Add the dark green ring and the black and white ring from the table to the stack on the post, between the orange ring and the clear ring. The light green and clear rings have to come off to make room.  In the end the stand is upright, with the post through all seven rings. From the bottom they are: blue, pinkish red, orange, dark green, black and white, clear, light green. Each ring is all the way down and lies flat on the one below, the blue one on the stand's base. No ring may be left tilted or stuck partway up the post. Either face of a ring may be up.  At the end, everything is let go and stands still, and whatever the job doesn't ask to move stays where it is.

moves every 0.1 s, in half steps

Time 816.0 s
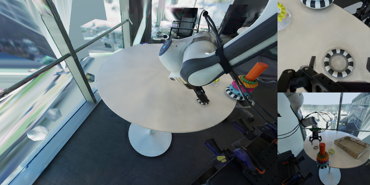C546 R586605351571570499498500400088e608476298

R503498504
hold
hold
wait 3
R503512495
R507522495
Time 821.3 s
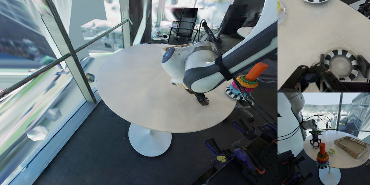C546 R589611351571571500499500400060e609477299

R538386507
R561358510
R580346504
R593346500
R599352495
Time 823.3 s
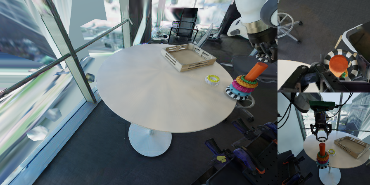C546 R638558364571570498498500400060e639454271

R519510495
R519514495
R520514497
R520516497
R518512497
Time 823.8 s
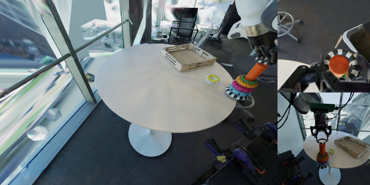C546 R639561364571571499499499400060e639454271

R516508497
R512504498
R510502498
R510500498
R510500498
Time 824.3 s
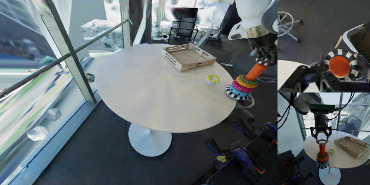C546 R641562364571571499499499400060e640454271

R506498497
R504498497
R499496496
R499496496
R498496498
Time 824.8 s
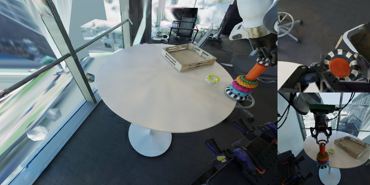C546 R642562363571571499499500400060e640454271

hold
hold
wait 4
R500512502
R500522502
R500530502
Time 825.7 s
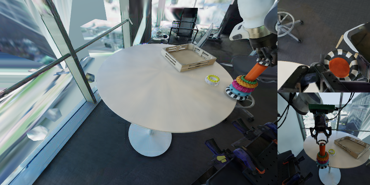C546 R641562363571571500499501400060e640454271

R499536504
R499542504
R497546507
R499560506
R499568506
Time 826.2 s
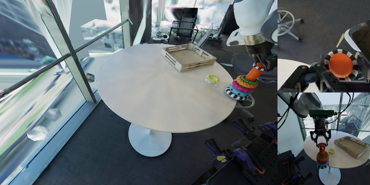C546 R641569363570571500499501400060e639455273

R499562506
R499558506
R499550506
R499544506
R499540506
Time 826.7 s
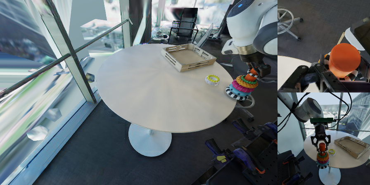C546 R641578363571571500499501400060e637456278

R501534506
R501530506
R501530504
R501530504
R500530502
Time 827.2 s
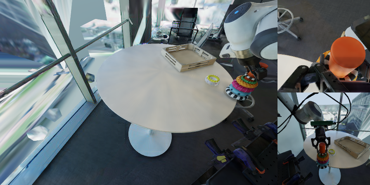C546 R641582363571571500499501400060e636457280

R500524502
R501518504
R501514504
R501510504
R501510504498502500529
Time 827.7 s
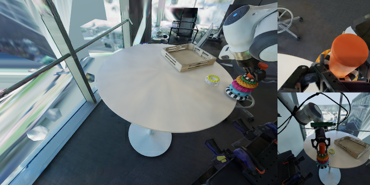C546 R641583363571571500499501400060e635457281

R501510504498502500529
R501510504498502500529
R501508506498502500521
R499504506500502500512
R499500506
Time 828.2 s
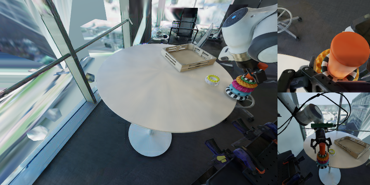C546 R642584363571571499499500400088e635458282

R497498505
R496498503
hold
hold
hold
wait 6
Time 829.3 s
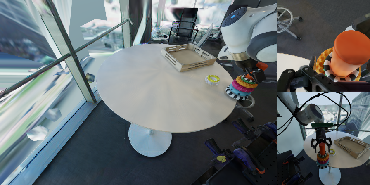C546 R641584364571571499498500400088e634458283

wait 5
R481492495
R462484494
R435480501498498500500
R415476513500496500500
R410478518
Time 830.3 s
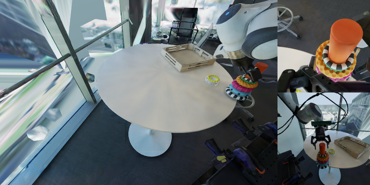C546 R633582363571571500500500400088e633459283

R417500537498492500500
R426524552498488500500
R434540564498484498500
R446554575498482498500
R452562584498478498500
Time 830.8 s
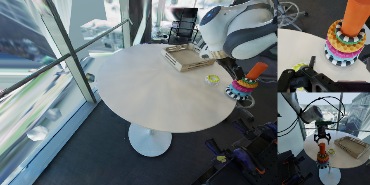C546 R620585370570571504506500400088e627463290

R458566593500474498500
R471548574500478498500
R476546569500480498500
R479542567500480498500
R479538567500480500500
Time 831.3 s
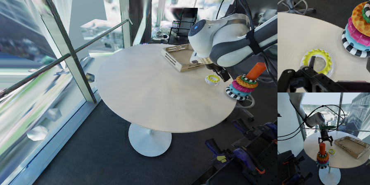C546 R615595380570571510514500401088e622470299

R483536562500480500500
R488532557500482500500
R495528550500484498500
R497522543500486498500
R501520538500488498500
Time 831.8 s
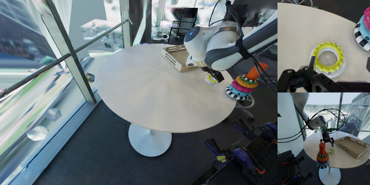C546 R614601385569571513519499402088e619474303

R500516536502488500500
R502516534502488500500
R502516534502488500500
R501512530502490500500
R501508528502490500500
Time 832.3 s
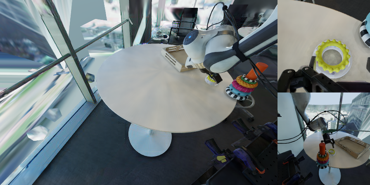C546 R614604387569571514521499402088e619476305

R501504526502490500500
R500500524502490500500
R500498524502492500500
R500498522502492500500
R501498518500492500500
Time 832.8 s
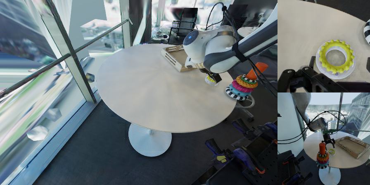C546 R614605389569571516523500403088e619476305

R500500512
R499500506
hold
hold
hold
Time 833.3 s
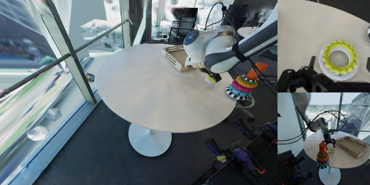C546 R614605390568571517525500403088e618477305

hold
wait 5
R506512499
R513524502
R519532503
R521536504
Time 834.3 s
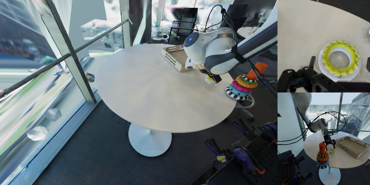C546 R615607390569571517525499403088e618478306

R517528503
R514524501
R513518502
R513516502
R514516501
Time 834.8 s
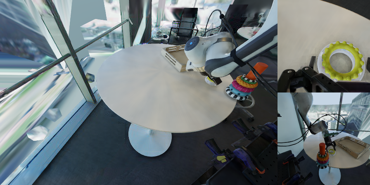C546 R618611391569570517526498403088e618479308

R514516501
R514516501
R512512500504504501500
R508508499505504503500
R504506497505504503500
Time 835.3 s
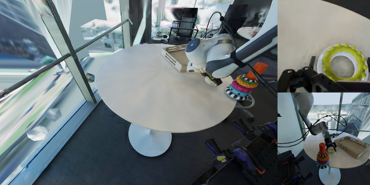C546 R620613392569570517526498403088e618480309

R502504498
R502502498
R502502498
R501502496
R501502496
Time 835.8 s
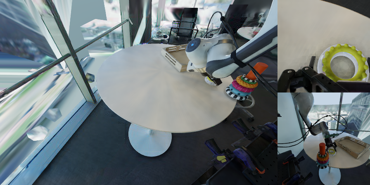C546 R620613392569571517524500403088e618480309

R501502494
R499502494
R499500494
R499498496
hold
